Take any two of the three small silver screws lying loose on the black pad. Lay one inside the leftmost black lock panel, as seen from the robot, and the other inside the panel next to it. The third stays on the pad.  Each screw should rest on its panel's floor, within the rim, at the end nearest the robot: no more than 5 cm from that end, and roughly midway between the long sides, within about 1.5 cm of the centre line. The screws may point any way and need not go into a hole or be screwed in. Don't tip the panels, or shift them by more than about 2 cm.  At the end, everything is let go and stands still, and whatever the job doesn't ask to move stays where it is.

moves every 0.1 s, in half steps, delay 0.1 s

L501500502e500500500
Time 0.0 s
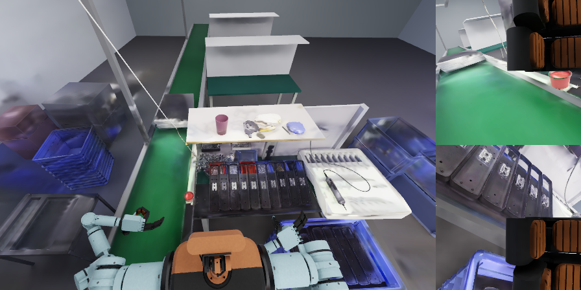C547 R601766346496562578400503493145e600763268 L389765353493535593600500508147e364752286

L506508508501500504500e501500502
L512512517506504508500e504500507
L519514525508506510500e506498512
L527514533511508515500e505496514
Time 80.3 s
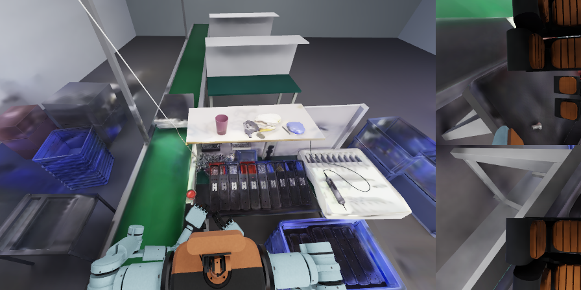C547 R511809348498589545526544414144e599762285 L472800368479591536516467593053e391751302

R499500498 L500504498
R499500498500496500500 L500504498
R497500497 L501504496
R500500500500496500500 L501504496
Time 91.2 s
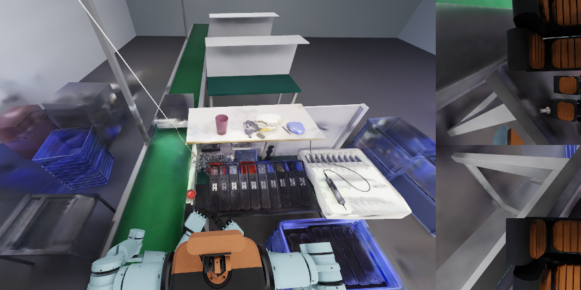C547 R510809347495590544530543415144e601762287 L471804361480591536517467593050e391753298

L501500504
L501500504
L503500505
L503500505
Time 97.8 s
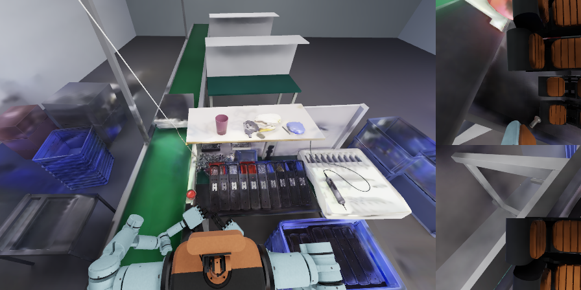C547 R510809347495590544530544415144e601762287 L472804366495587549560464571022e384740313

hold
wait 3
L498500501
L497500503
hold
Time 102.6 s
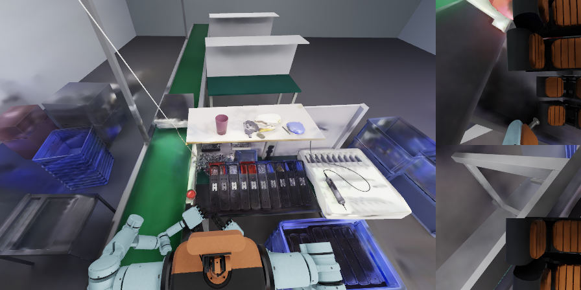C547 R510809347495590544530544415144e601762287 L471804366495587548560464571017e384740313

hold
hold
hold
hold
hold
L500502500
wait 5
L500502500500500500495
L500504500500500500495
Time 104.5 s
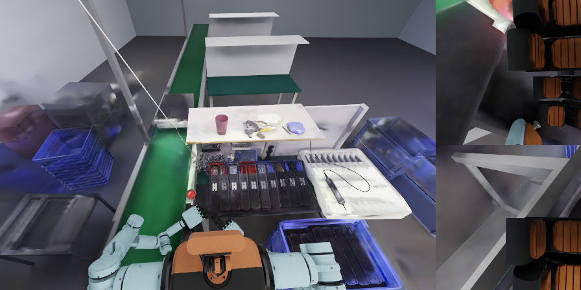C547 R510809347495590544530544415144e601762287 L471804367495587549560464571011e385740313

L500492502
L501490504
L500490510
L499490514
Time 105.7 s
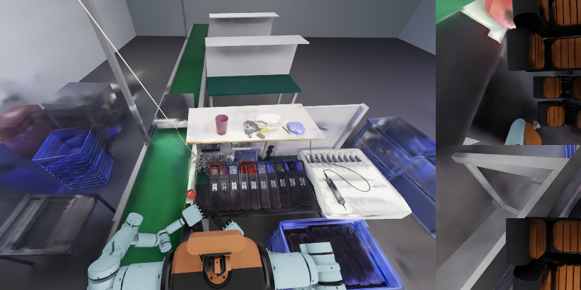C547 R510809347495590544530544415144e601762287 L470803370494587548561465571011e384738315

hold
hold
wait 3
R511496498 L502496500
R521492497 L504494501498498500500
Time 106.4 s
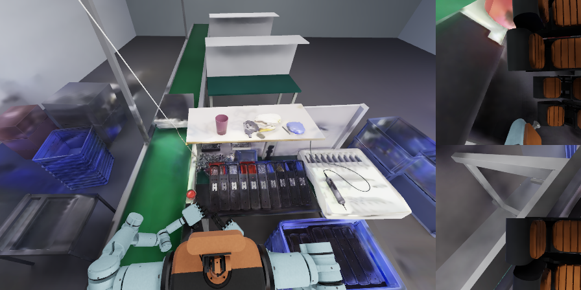C547 R511809347495590544531544415144e602762286 L470802370494587548561465571011e384738315

R526490496 L504494501
R528492496 L504494501
R528492496 L506494501498498500500
R526492496 L507494504499496498500
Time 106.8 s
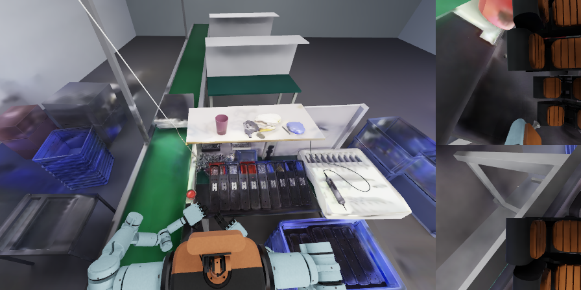C547 R517807346495590544531544415144e608761286 L472801370494588547560465572011e384738315

R526492496 L509492504499496498500
R526492496 L512490503496496499500
R528492496 L512490503
R528492496 L512490503499498498500
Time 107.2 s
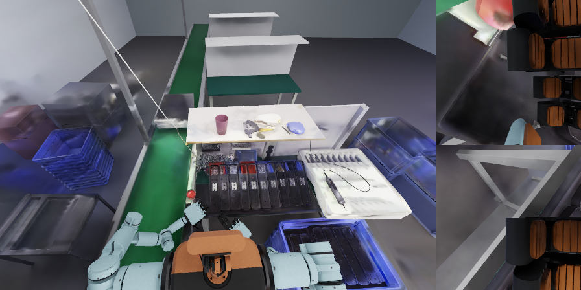C547 R522805345495590544531544415144e615760284 L474799371494589545557466574011e385738315

R526492496 L514490503499496498500
R526492496 L515492506496496499500
R526492496 L516492504496496499500
R526492496 L516490504499496498500
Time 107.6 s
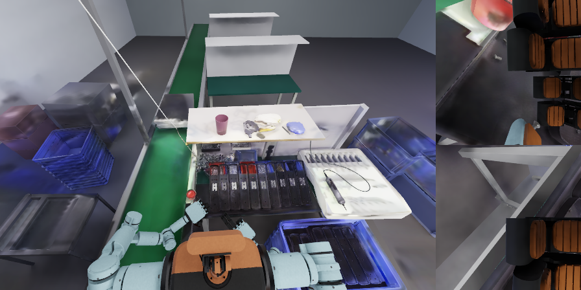C547 R528803344495590544531544415144e620759283 L477797372493590543555467577011e385737316

R526492496 L516490504497496497500
R528492496 L515492506
R528492496 L517494506498496500500
R526492496 L517494506496496499500
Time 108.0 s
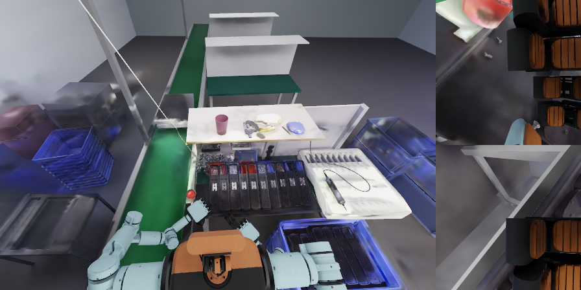C547 R534801344495589545531544415144e626756282 L480796374492590542552468579011e387738316

R526492496 L518492502497496497500
R526492496 L516494504
R525492498 L518496504497498497500
R526492496 L518496504497496497500
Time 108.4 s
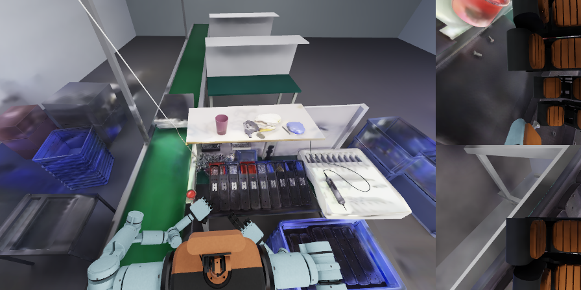C547 R538799343496590544531543415145e630754281 L483794375493591540550468581011e389738316

R526490496 L518494504498496500500
R528492496 L518494504496496499500
R528492496 L517496506
R526492496 L518496504499496498500
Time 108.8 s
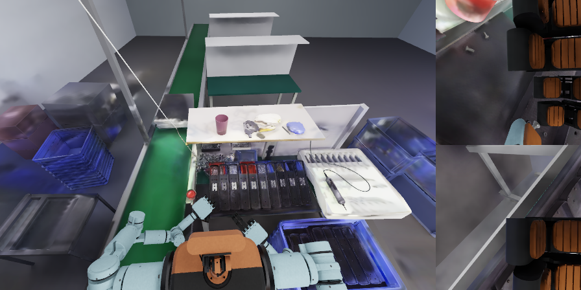C547 R544797342496590544531543415145e635752280 L487793376492592538547470583011e392739316

R526492496 L517496506
R525492498 L518498504496498499500
R526490496 L518496504496496499500
R526490496 L519496506
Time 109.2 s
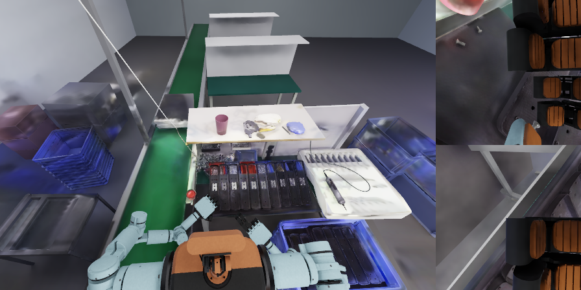C547 R550795341496590544531543415145e640749279 L491792377492593536544471585011e396739316

R515496497 L523498507497496497500
R504500499 L525498506497494497500
L527496506497494497500
L519498505
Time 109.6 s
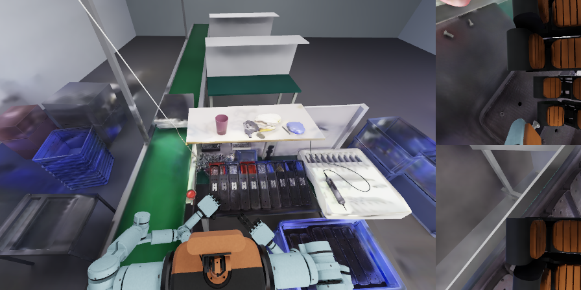C547 R552794341496590544531543415145e642747279 L496791379492594534540472587011e401740316

L519498505496496499500
L523500507494494499500
L525498506497494497500
L519498505
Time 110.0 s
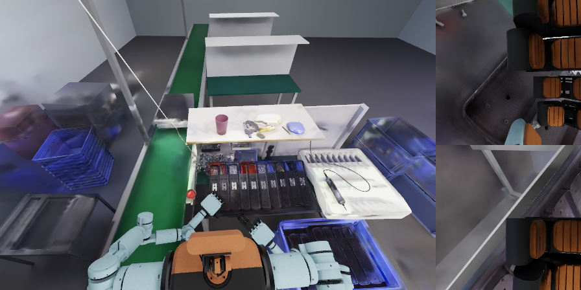C547 R552794341496590544531543415145e642747279 L501791380492595531537474589011e407741315

L518500504497496497500
L517502506494496499500
L518502504496496499500
L516500504499496498500
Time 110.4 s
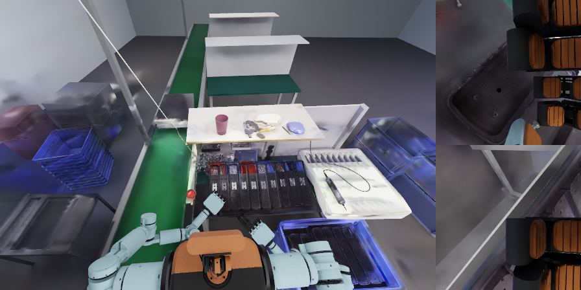C547 R552794341496590544531543415145e642747279 L505791381492596528534476591011e412741314

L516502504499496498500
L512500503
L510502502498498500500
L510504502496496499500
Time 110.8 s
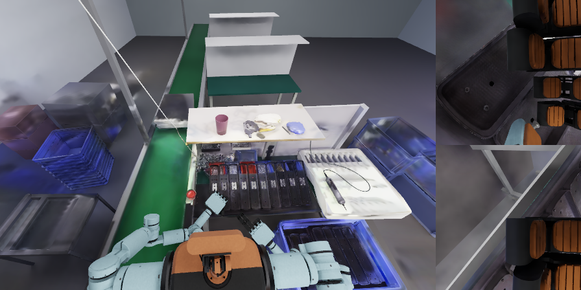C547 R552794341496590544531543415145e642747279 L507792382493596527531477592011e416741313

L510502502
L510502502
L508502502498498500500
L506502501
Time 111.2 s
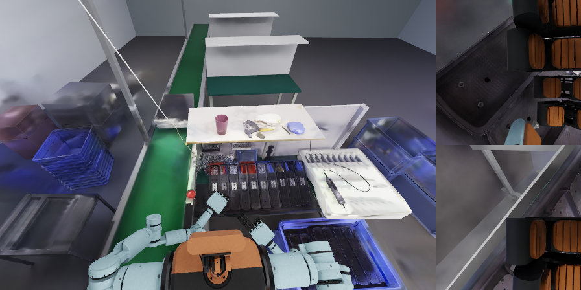C547 R552794341496590544531543415145e642747279 L509792383493596525530478593011e419741313

L506502501
L506502501
L506502501500498500500
L504502501
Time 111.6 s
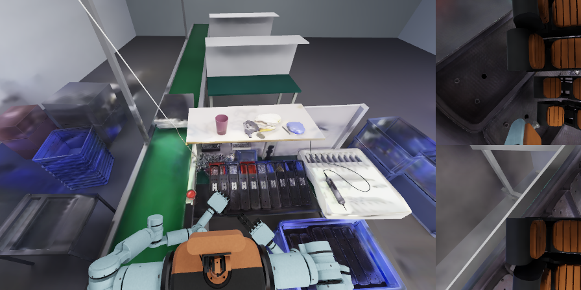C547 R552794341496590544531543415145e642747279 L510793383492597525529479593011e421741312

hold
L502502500
L504504501
L504504501
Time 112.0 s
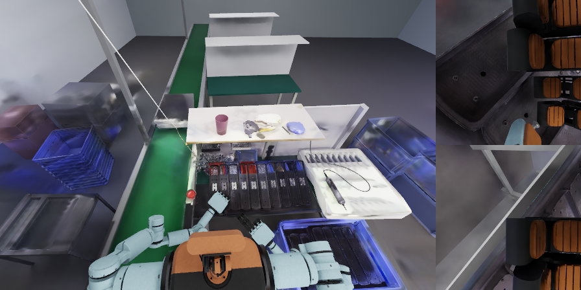C547 R552794341496590544531543415145e642747279 L511793383493597524528479593011e422741312

L502504500
L502502500
L502504500
L502504500
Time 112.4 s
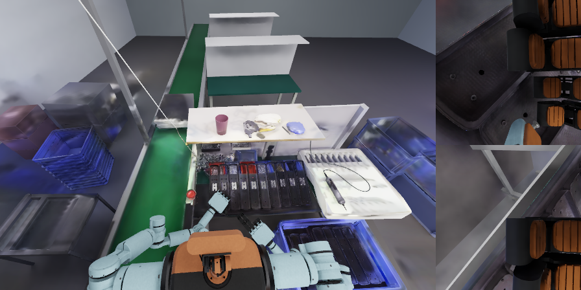C547 R552794341496590544531543415145e642747279 L511794384493597524528479594011e424741311

L502502500
hold
hold
hold
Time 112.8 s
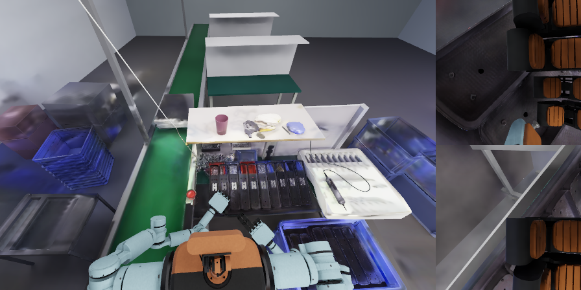C547 R552794341496590544531543415145e642747279 L512794384493597524528479594011e425740311

hold
L502504499
L504508499
L504506499
L505506497
L503506497
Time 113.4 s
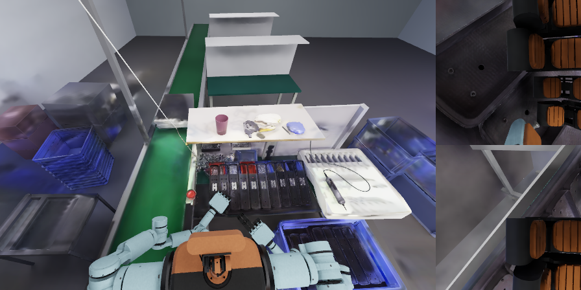C547 R552794341496590544531543415145e642747279 L512796383493597524528479594011e427740310

L502504499
L500504500
L500506500
L500506500
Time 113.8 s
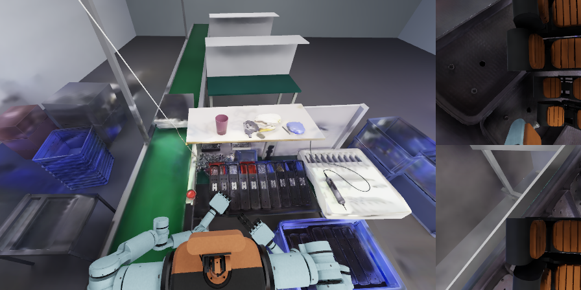C547 R552794341496590544531543415145e642747279 L513797383493597524528479594011e429740309

L502504500
L502504500
L500504498
Le500508490
